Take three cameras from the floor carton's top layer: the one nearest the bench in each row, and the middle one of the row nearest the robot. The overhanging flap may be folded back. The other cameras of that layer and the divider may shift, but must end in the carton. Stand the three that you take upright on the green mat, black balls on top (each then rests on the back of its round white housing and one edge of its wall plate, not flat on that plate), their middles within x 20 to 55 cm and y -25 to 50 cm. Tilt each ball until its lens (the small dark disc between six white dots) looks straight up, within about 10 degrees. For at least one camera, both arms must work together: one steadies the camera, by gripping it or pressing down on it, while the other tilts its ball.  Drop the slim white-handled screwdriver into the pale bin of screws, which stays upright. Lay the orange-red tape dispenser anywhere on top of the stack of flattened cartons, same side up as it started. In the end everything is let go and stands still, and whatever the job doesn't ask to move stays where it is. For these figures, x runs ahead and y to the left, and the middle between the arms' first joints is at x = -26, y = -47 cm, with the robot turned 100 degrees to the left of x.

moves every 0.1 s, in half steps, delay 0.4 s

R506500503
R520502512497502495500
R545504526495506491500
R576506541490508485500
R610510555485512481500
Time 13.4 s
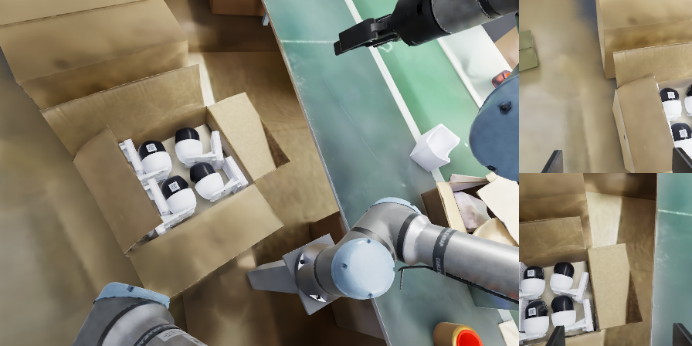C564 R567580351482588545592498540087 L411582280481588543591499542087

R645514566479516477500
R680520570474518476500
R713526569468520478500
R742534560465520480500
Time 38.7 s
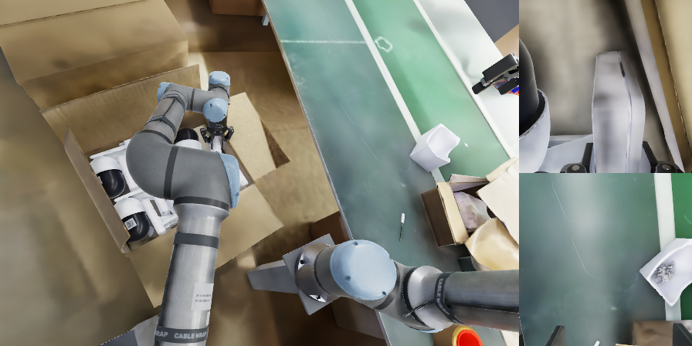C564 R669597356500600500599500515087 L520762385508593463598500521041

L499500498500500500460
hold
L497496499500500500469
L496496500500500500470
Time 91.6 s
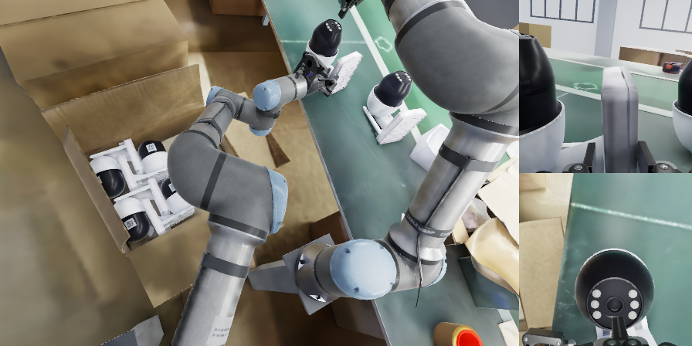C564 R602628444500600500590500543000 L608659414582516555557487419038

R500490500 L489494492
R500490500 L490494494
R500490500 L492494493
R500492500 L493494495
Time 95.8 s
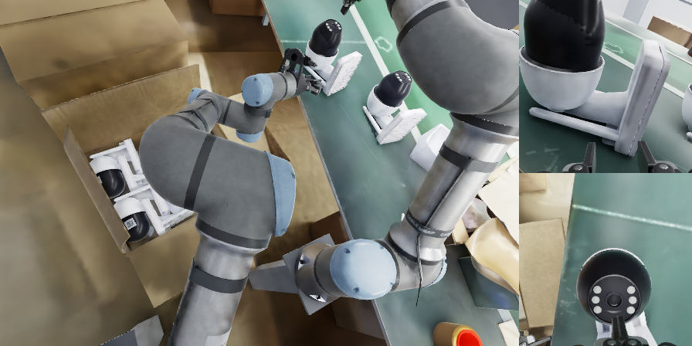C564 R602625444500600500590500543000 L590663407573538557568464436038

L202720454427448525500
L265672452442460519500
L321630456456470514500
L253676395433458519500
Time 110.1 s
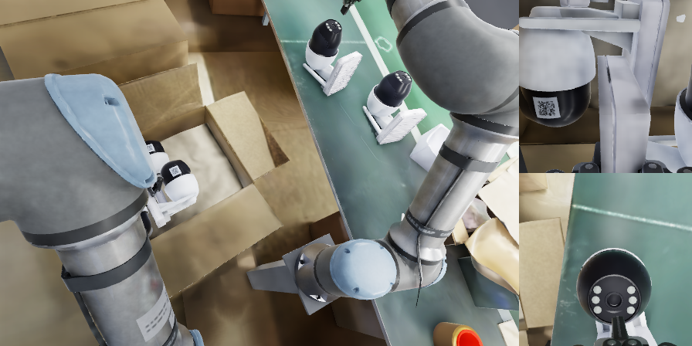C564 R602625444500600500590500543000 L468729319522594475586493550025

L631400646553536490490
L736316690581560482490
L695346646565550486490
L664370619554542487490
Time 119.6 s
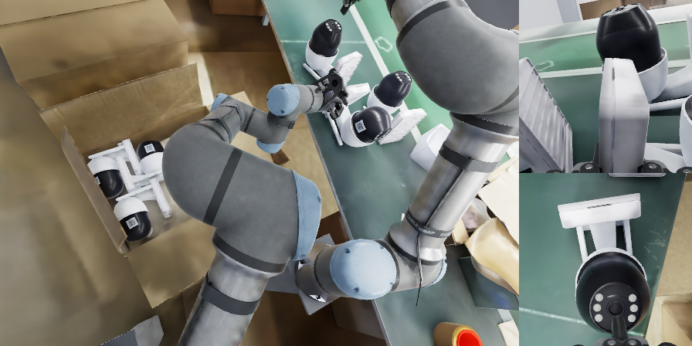C564 R602625444500600500411500454000 L613659390581539544542516410025

L503518494
L503518494
R503500494 L503518494
R516494475 L503518494
R535486446500502500500 L503518494
R559480410 L503518494
R579476370500506500500 L503518494
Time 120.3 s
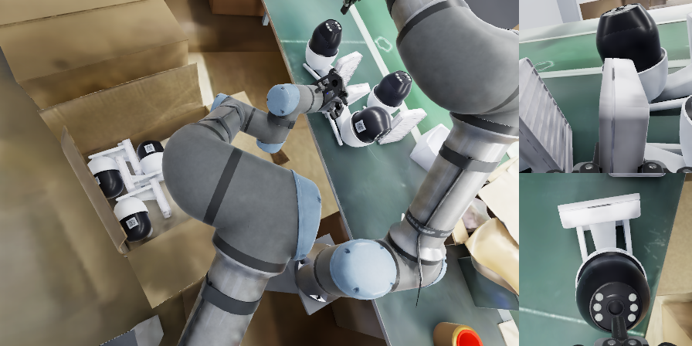C564 R602625444500600500411500454000 L613659390581539544542516410025

R595476332500506500500 L503518494
R605482296500506500500 L503518494
R609492264500508500500 L503518494
R584498311 L503518494
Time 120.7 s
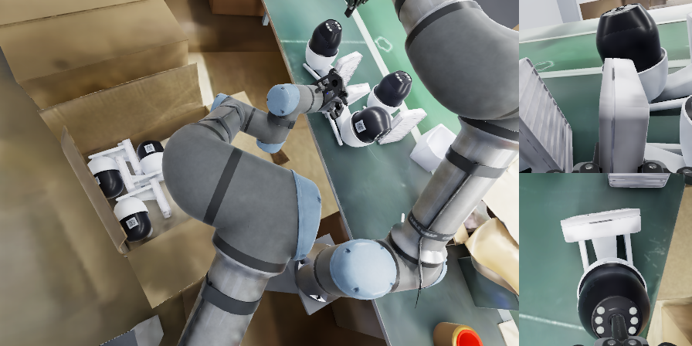C564 R606623437500600500411500454000 L613659390581539544542516410025

R580510295500506500500 L503518494
R575522282 L503518494
R573536260500506500500 L503518494
R557534307 L503518494
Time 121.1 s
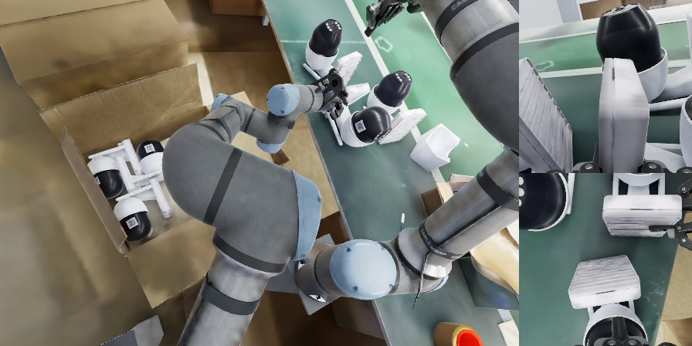C564 R619620412500600500410500456000 L613659390581539544542516410025

R549544305 L503518494
R543550310500506500500 L503518494
R536556316 L503518494
R530554333 L503518494
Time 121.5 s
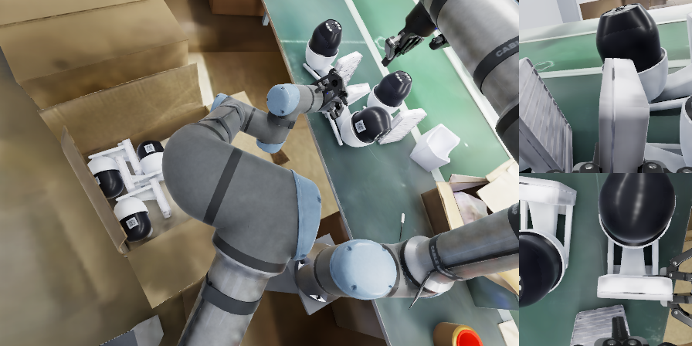C564 R628623387500600500409500458000 L613659390581539544542516410025

R522546371 L503518494
R513532414 L503518494
R507520449 L503518494
R504512473 L503518494
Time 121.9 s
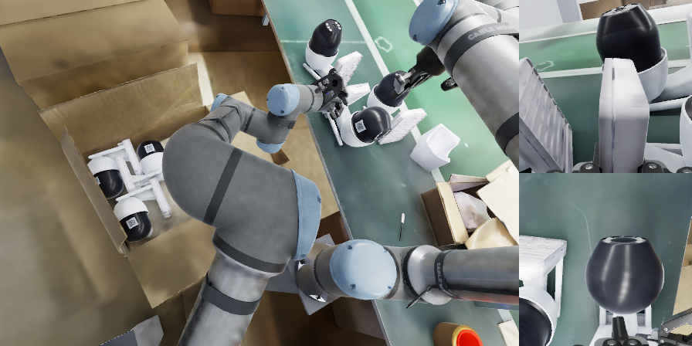C564 R632628365500600500408500460000 L613659390581539544542516410025

R502506487 L503518494
R502504495 L503518494
L503518494
L503518494
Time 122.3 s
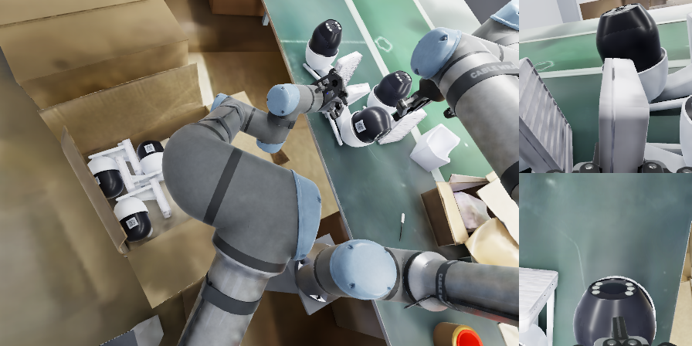C564 R634632355500600500408500460000 L613659390581539544542516410025

R500498504 L503518494
R500498504 L503518494
R500498504 L503518494
R500498504 L503518494
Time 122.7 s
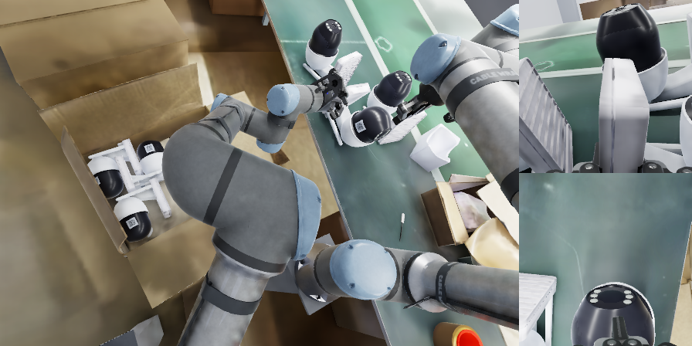C564 R634633354500600500408500461000 L613659390581539544542516410025

L503518494
L503518494
L503518494
L503518494
L503518494
R503508492 L503518494
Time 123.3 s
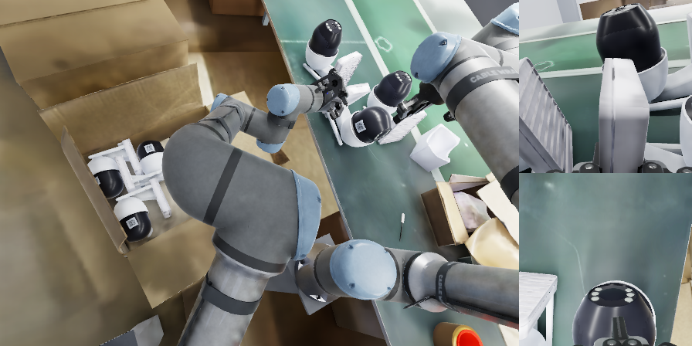C564 R634632354500600500408500461000 L613659390581539544542516410025

R507516483499502498500 L503518494
R510526477 L503518494
R513532473 L503518494
R512536476500504500500 L503518494
R512538476 L503518494
R509540482 L503518494
R508542485 L503518494
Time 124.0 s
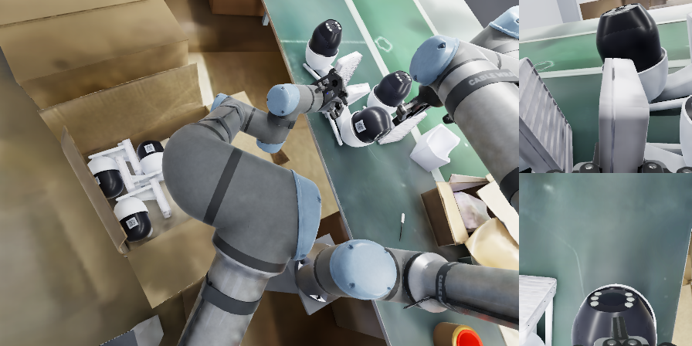C564 R635634352500600500408500461000 L613659390581539544542516410025

R504544491 L503518494
R503546496 L503518494
R499536503 L503518494
R497524508 L503518494
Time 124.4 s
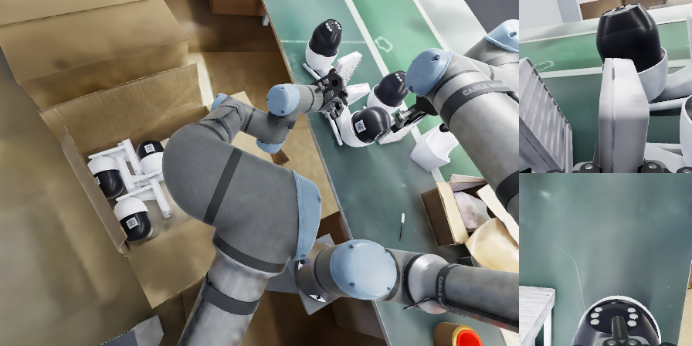C564 R636639350500600500407500462000 L613659390581539544542516410025

R495512512 L503518494
R494506514 L503518494
R491492518 L503518494
R492480523 L503518494
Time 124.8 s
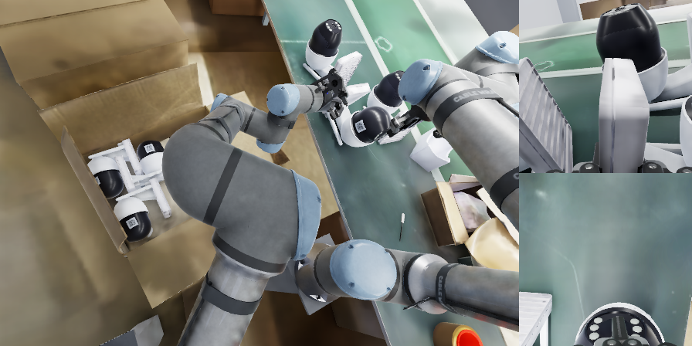C564 R636644350500600500407500463000 L613659390581539544542516410025

R491480518 L503518494
R490476523 L503518494
R487476527 L503518494
R486476530 L503518494
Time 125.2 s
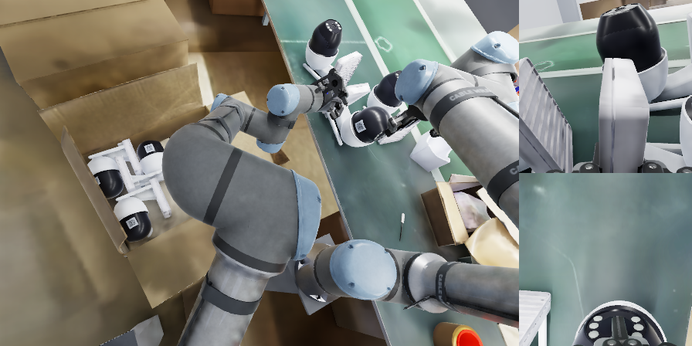C564 R636644351500600500407500463000 L613659390581539544542516410025

R484476533 L503518494
R483480536 L503518494
R483484536 L503518494
R483488536 L503518494
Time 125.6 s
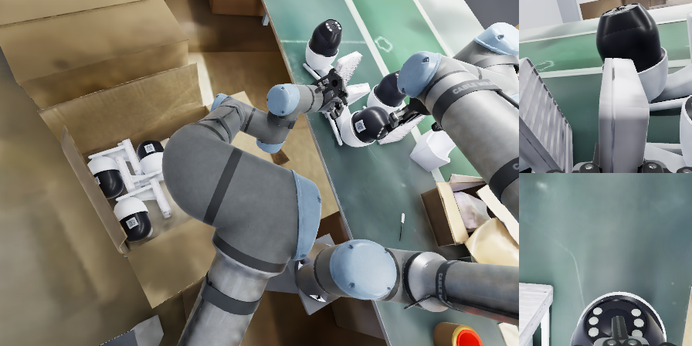C564 R635641354500600500407500463000 L613659390581539544542516410025

R485492535 L503516494
R484496533 L503516494
R485500533 L503516494
R486502530 L503516494
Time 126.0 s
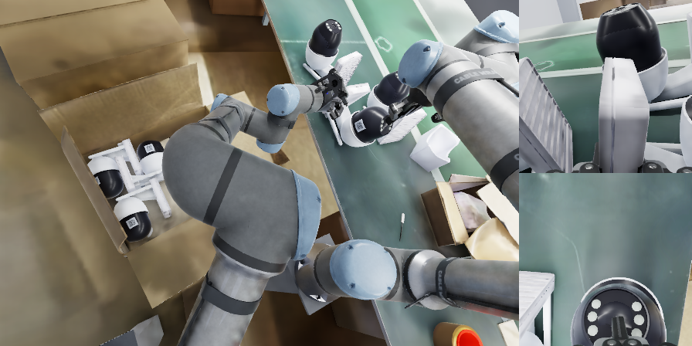C564 R633638358500600500407500463000 L613660390581539544542516410025

R487504527 L503516494
R488506524 L503516494
R491506521 L503516494
R492506515 L503516494
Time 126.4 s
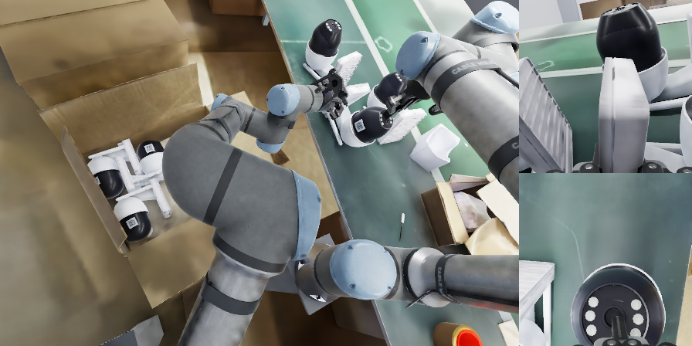C564 R631637363500600500407500463000 L613660390581539544542516410025

R496504509 L503516494
R496496505 L503516494
R496486502 L503516494
R498476501 L503516494
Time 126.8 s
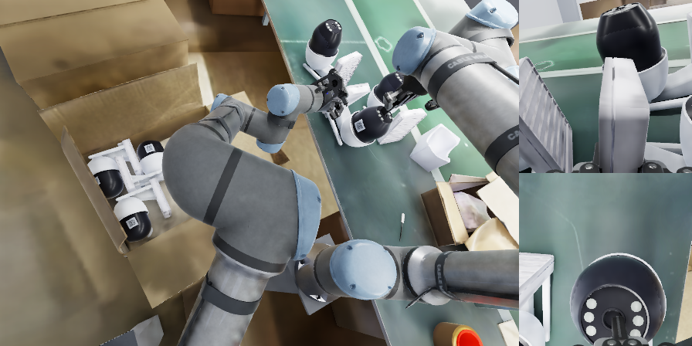C564 R630638365500600500407500463000 L613660390581539544542516410025

R498468501 L503516494
R500460500500500500540 L503516494496502500520
R500456500500500500540 L503516494496502500520
R500458500500500500540 L493512488496502500520
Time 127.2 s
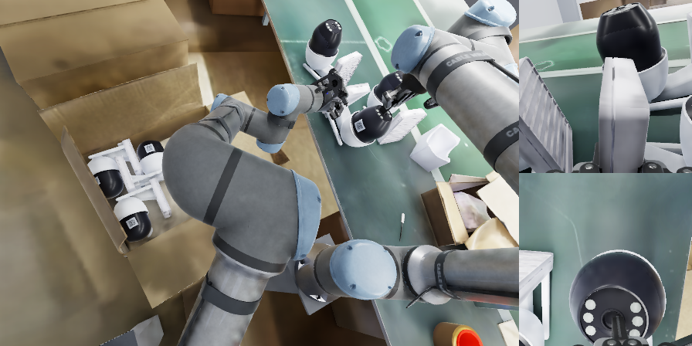C564 R630637365500600500407500463000 L613660390581539544542516410025

R500462500500500500540 L484506483496502500520
R500466500500500500526 L473502478496500502518
R500472500502500499512 L469492485
R500474500 L464486483
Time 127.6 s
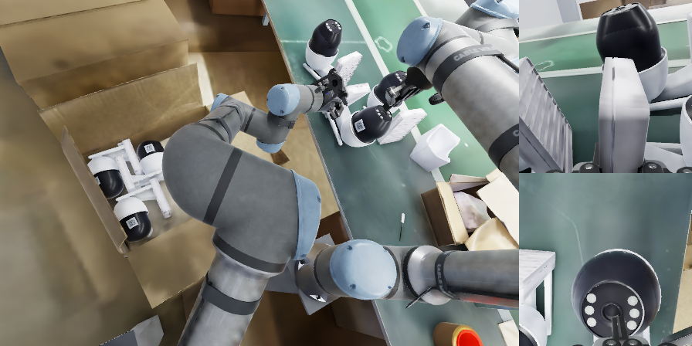C564 R630632365500600500407500463022 L613660390581539544541515410034

R500474500 L464486483
R500474500 L463486481
R498476501 L466486482
R498476501 L467488484
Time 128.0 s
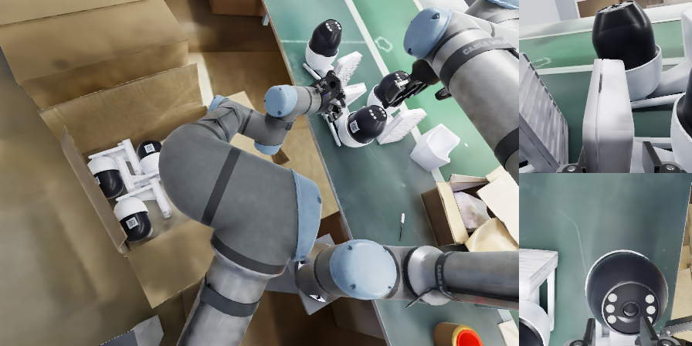C564 R630629365500600500407500463041 L611660388581540543541514410045

R498478501 L469490485
R500480500 L470490486
R500482500 L473492487
R500484500 L476492488
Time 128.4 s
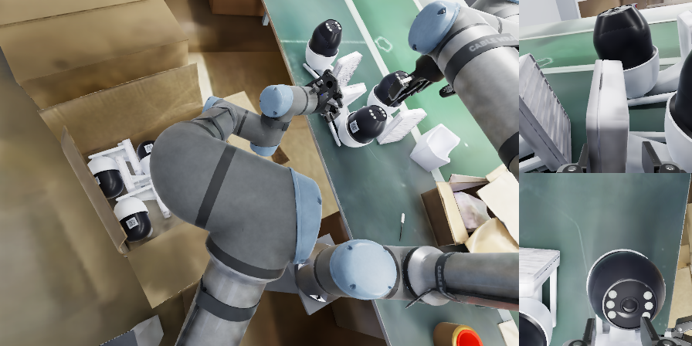C564 R630626365500600500407500463041 L606657385581540543541515410045

R500484500 L477494490
R500488500 L480496492
R500488500 L482496491
R500490500 L483496493
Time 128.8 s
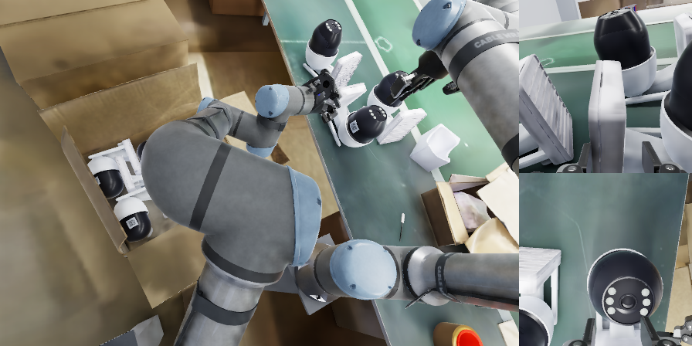C564 R630624365500600500407500463041 L604656384581540543541515410045

R501490502 L485496492
R501490502 L486498494
R501490502 L486498494
R500492500 L488498495
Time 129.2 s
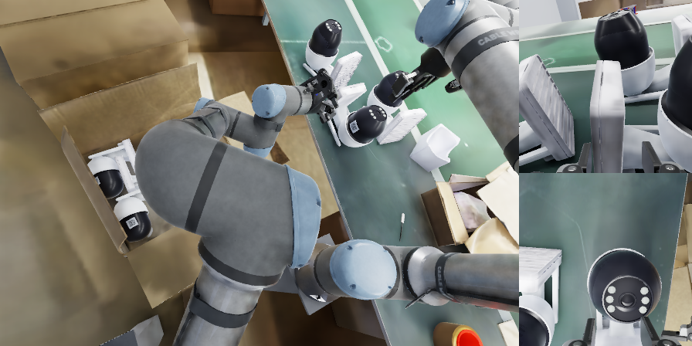C564 R630623365500600500407500463041 L602655383581540543541515410045

R500492500 L488498495
R500492500 L489500497
R500492500 L489500497
R500494500 L489500497
